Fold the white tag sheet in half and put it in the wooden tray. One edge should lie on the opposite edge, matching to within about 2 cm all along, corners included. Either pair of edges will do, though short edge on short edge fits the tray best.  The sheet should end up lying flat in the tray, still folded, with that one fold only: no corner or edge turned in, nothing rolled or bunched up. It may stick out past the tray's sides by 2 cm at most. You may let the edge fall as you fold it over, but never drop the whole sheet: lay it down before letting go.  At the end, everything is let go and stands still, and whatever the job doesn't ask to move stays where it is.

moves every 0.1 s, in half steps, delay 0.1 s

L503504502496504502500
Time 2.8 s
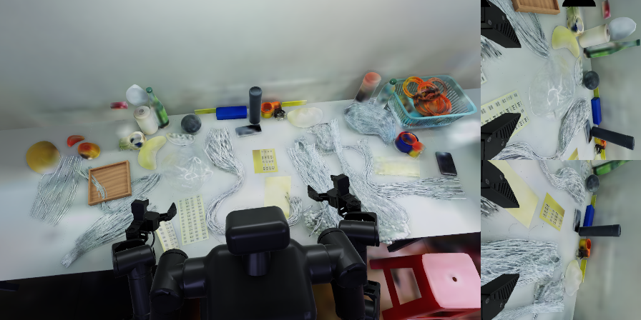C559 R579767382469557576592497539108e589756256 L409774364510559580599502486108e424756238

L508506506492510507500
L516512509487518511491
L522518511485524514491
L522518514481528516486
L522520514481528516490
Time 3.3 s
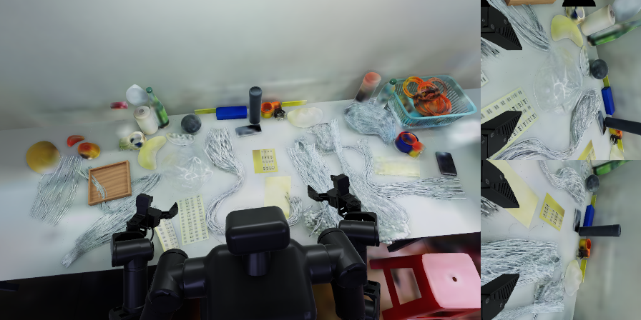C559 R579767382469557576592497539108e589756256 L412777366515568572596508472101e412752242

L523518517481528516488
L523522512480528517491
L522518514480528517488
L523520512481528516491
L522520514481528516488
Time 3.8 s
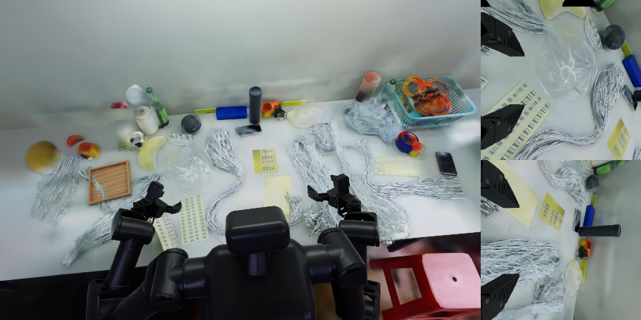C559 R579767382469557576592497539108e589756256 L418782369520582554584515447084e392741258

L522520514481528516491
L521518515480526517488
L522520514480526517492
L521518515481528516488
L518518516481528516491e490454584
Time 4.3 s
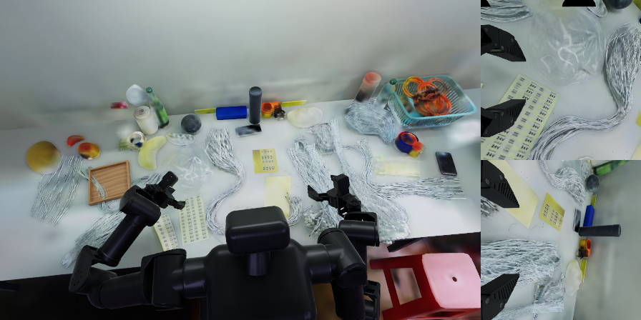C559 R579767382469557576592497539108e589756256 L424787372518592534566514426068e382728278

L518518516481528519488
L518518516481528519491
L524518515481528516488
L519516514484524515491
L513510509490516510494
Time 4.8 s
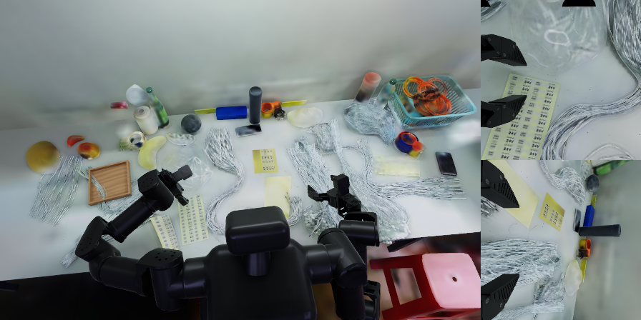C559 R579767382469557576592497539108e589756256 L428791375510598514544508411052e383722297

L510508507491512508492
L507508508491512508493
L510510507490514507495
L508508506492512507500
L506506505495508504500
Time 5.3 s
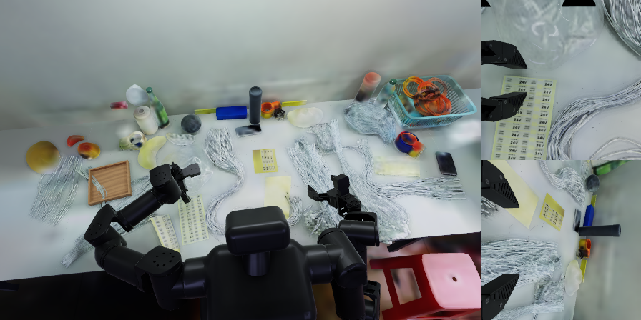C559 R579767382469557576592497539108e589756256 L431794377504600505533503406043e387720306

L506506505495508504500
L505506506492508507500
L506504505494506505500
L503502502
hold
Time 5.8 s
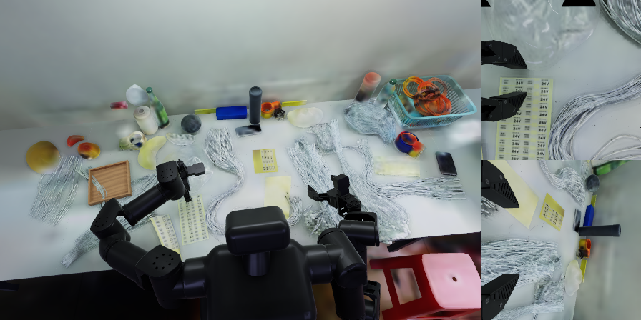C559 R579767382469557576592497539108e589756256 L432795378500600500527500404043e390720311

hold
hold
L501508498500502500500
L501516498500504500500
L500530497
L500538497
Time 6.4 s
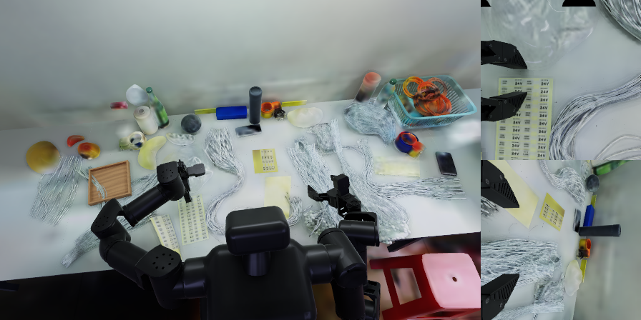C559 R579767382469557576592497539108e589756256 L432797378500600500525500403043e390720311

L501528496
L501516498
L500506503501502498460
L502502501500502500460
L499500502502500501466
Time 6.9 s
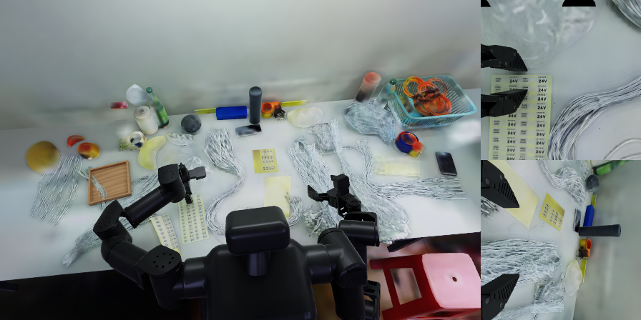C559 R579767382469557576592497539108e589756256 L432801378500600500524500403024e391723310

L501504496500498500485
L501504496498500499492
L501504496498500499492
L501504496498500499492
L500488497
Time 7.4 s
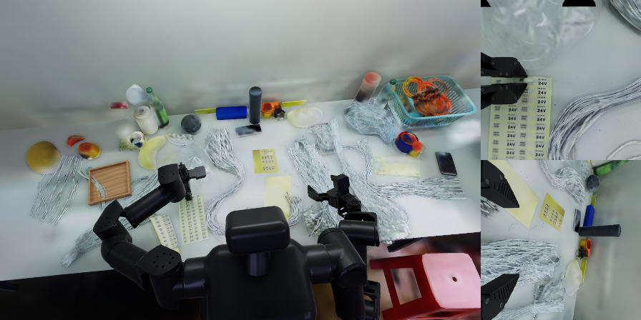C559 R579767382469557576592497539108e589756256 L432801378500600501525501403008e391722310

L500472497
L499448502
L500430507
L498436509
L498446509
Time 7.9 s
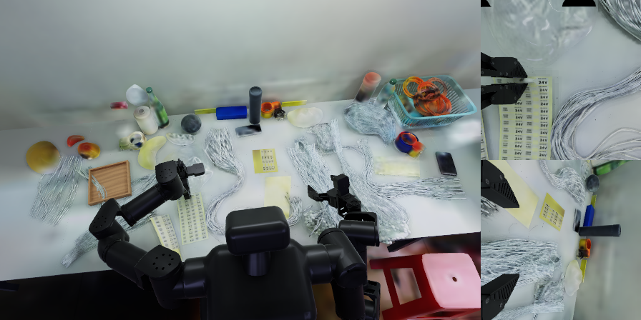C559 R579767382469557576592497539108e589756256 L432792377501600499525499403008e389719310

L498470506
L500486507
L499496504
L498496506
L498496506
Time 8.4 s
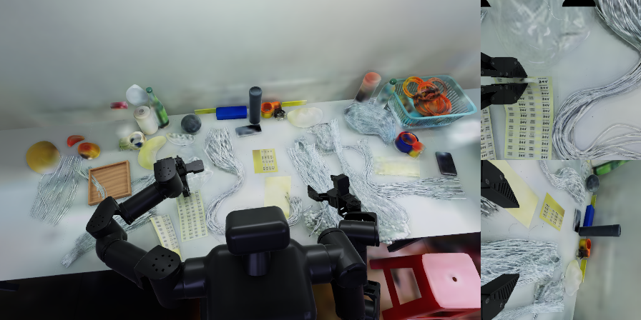C559 R579767382469557576592497539108e589756256 L432787377501600499525499403008e388716311

L498496506
L499496504
L500498503
L499498502
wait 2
L499478502503500502492
L499458502506500502492
L498428503510498503492
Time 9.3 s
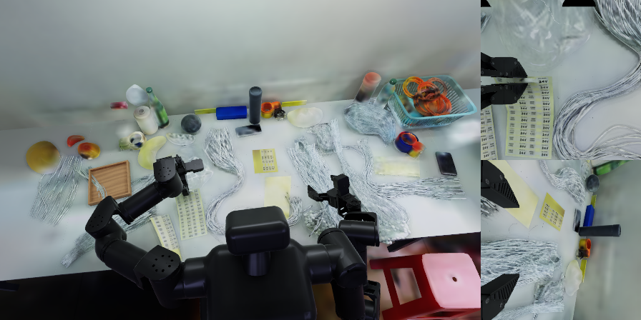C559 R579767382469557576592497539108e589756256 L432784378500600501525501403008e388715310

L493406502515498503492
L481392509519500504492
L470392510518498506492
L453396517518496506492e475440474
L443404520519498504492e475442464
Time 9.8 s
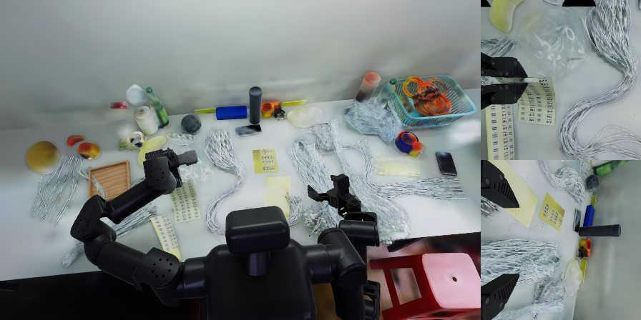C559 R579767382469557576592497539108e589756256 L427761379496599514526515405008e383705307

L425414524518498506492
L418424527518496506492
L422446525516496505492
L431462523513496502492
L436470520510496503492
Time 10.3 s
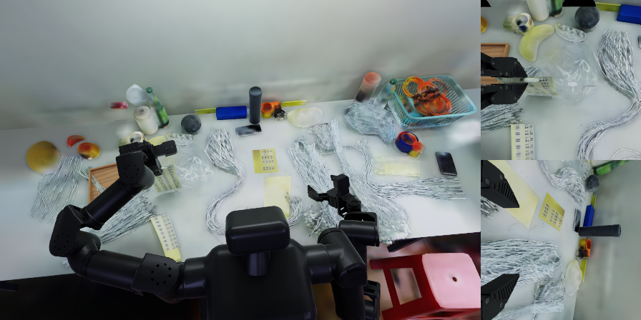C559 R579767382469557576592497539108e589756256 L409742386491595529527531409008e378697297

L456480512508496503492
L456486512509498502492
L444486518510498503492
L426484520510496503492
L456492512506498502492
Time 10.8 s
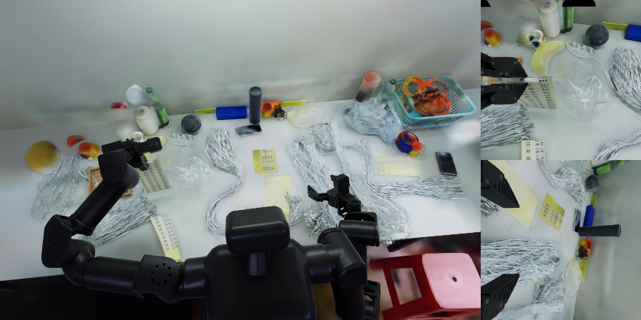C559 R579767382469557576592497539108e589756256 L395737390488592538528539412008e376696291

L452496512506496502492
L443496517508498503492
L424496519509496502492
L453498513506496502492
L452500512506496502492
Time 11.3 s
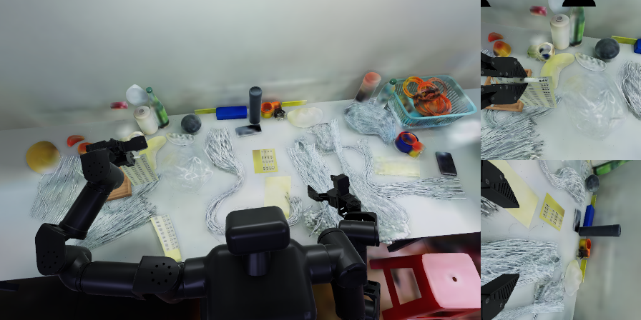C559 R579767382469557576592497539108e589756256 L381736394485589544529546416008e375695287

L443502517506498502492
L424502516506496502492
L453502510
L452502512504496501492
L441502519506498502492
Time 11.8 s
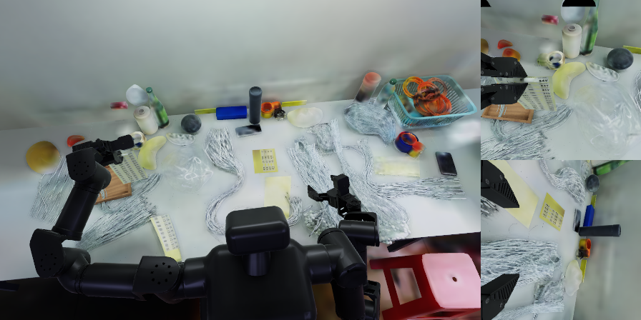C559 R579767382469557576592497539108e589756256 L368735398482586548529551419008e374695285

L427504518508496503492
L457504511
L457504511503498500492
L444502518504500501492
L429502519504496501492
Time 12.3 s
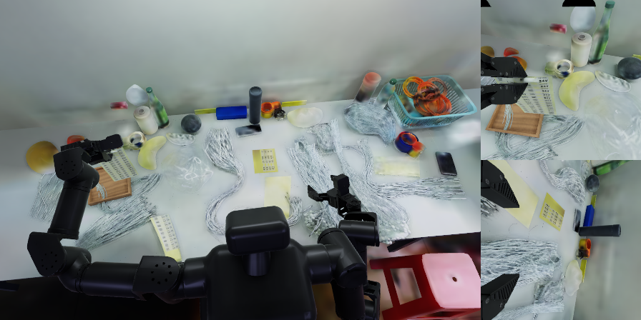C559 R579767382469557576592497539108e589756256 L354736402480583552529556422008e375695287

L429500522504496501492
L429498525504498501492
L432498522504498501492
L433498520504496501492
L430500521
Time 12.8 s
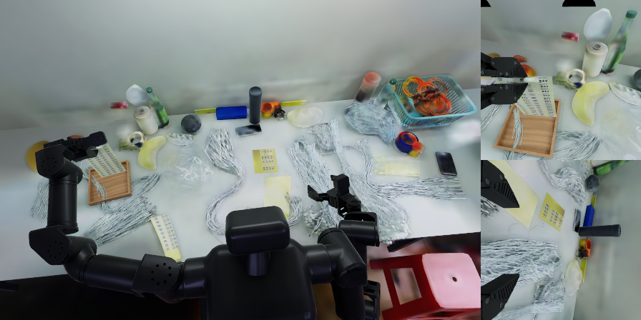C559 R579767382469557576592497539108e589756256 L337736408479581555529559425008e377696294

L441502519503498500492e521504555
L451524509504498501492e513514532
L460548503507498500492
L481566489506498502492
L504572478508498503492
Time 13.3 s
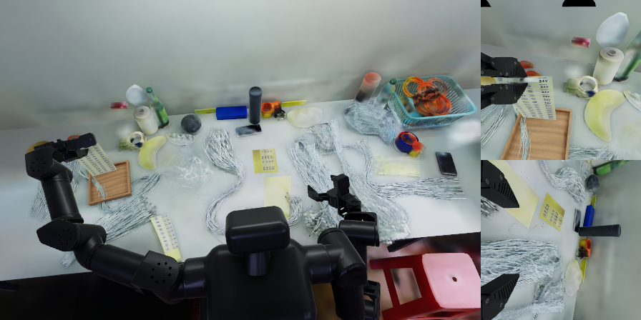C559 R579767382469557576592497539108e589756256 L325741411476577559529563428008e380698302

L513556480
L518558476503502502492
L517562473508502503492
L511570461503500502492
L518572469502502501492
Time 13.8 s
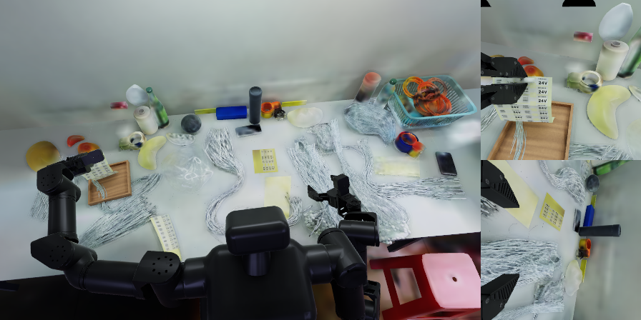C559 R579767382469557576592497539108e589756256 L326754406474572565528570434008e375701288

L516574472502502501492
L513574472500500503492
L505576486
L503580500502502501492
L499574504
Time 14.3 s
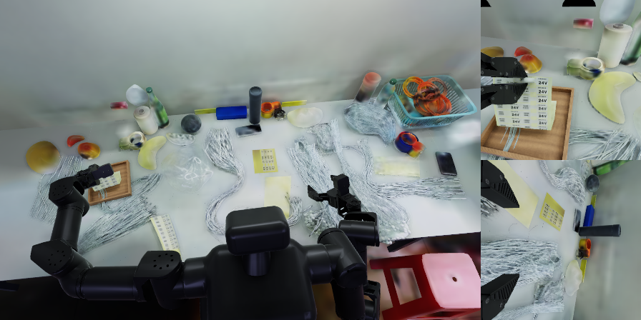C559 R579767382469557576592497539108e589756256 L329770402473569567526573436008e375703283

L492570511500500500492
L487562525
L487556525502498501492
L485546517
L490540510
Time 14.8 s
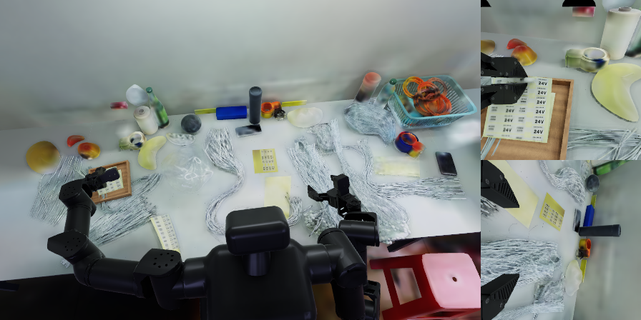C559 R579767382469557576592497539108e589756256 L327785407473567569525574438008e378711292

L494534508
L494526505502500501492e514526518
L494520505e512522514
L496514502
L499510502
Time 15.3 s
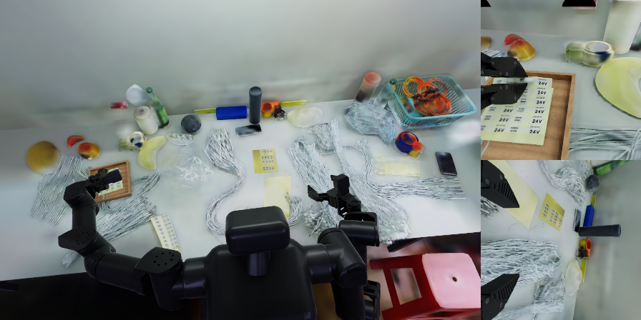C559 R579767382469557576592497539108e589756256 L325791409472566570524575438008e382716298

L499510504
L499514504
L499514502
L497514500
L500510500
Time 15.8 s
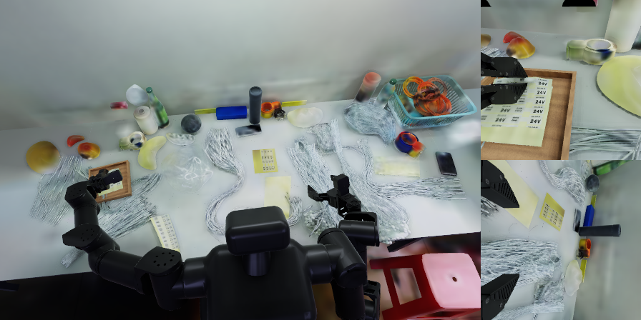C559 R579767382469557576592497539108e589756256 L325794410472566570525575439008e384718301

L500504500
hold
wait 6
L502502501502500501518
L502500501502500501518
L501502498500500500515
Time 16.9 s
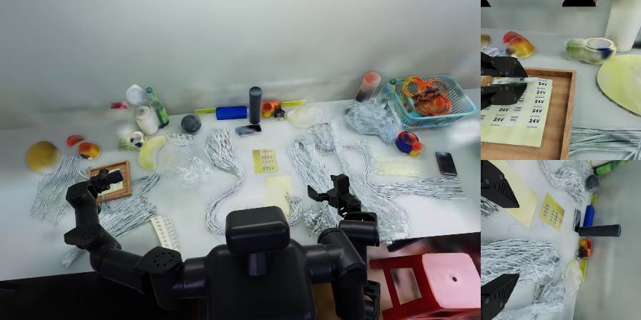C559 R579767382469557576592497539108e589756256 L325795411472566570524575439014e384719302

L497500498500500500506
hold
hold
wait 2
L502486497500500500506
L504472491498500499506
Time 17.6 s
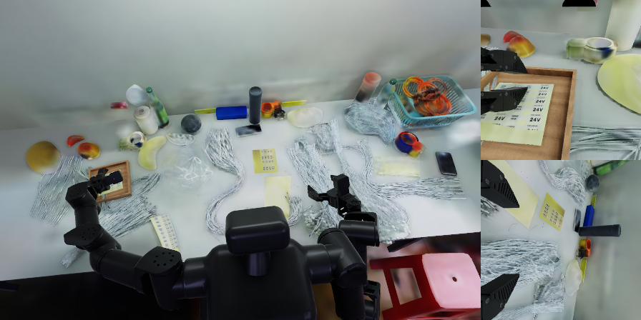C559 R579767382469557576592497539108e589756256 L325794410472566570524575439025e383718300

L508444479494500498520
L515424473492500497517
L522412464489502494539
L528414456483502493531
L525416449480502490540
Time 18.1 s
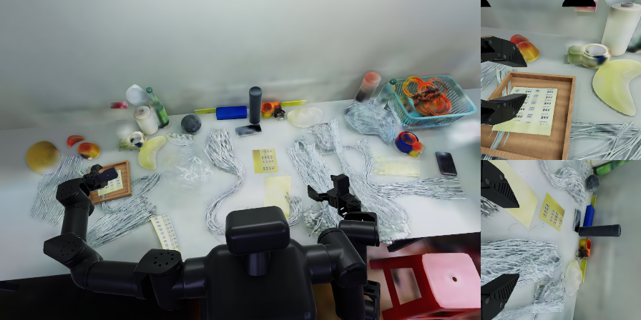C559 R579767382469557576592497539108e589756256 L328780402474573563527568432057e377708288

L528420449478502489533
L518440461483500493533
L512456477488500496522
L507480488494500498512
L498488499
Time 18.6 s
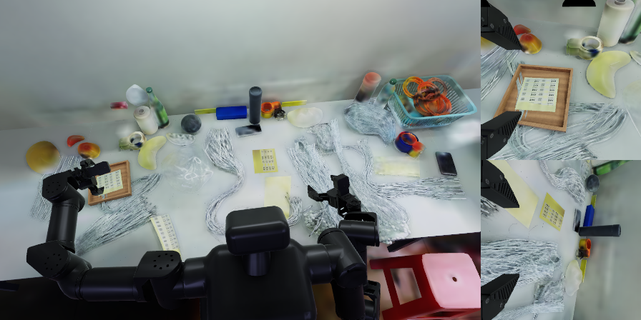C559 R579767382469557576592497539108e589756256 L333766391480584550531554422105e374701281

L500496500
hold
hold
L496498499
hold
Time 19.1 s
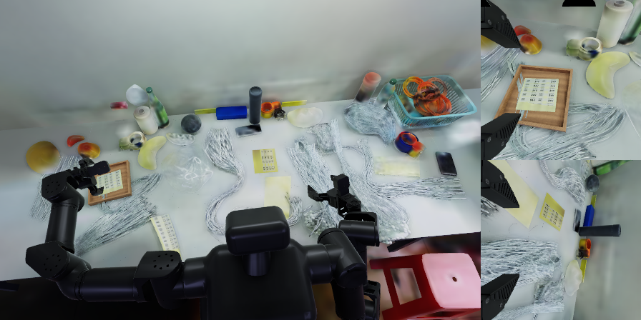C559 R579767382469557576592497539108e589756256 L333765391480584550531554422108e374700281

hold
hold
hold
hold
hold
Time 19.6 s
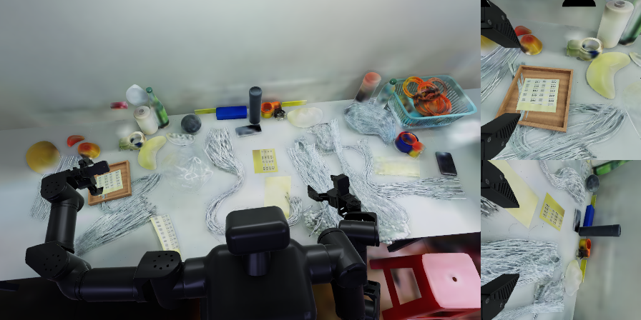C559 R579767382469557576592497539108e589756256 L333765391480584551531555422108e374700281

hold
hold
hold
hold
hold
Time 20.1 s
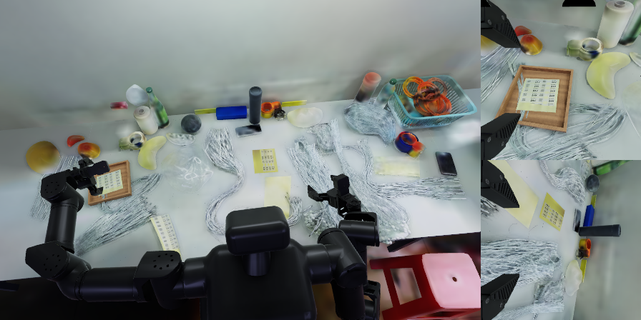C559 R579767382469557576592497539108e589756256 L333765391480584551531555422108e374700281

hold
hold
hold
hold
hold
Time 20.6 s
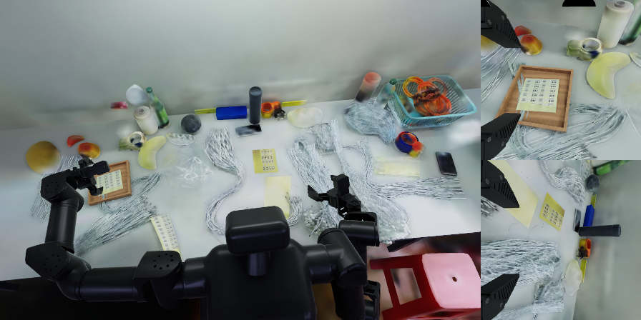C559 R579767382469557576592497539108e589756256 L333765391480584551531555422108e374700281

done
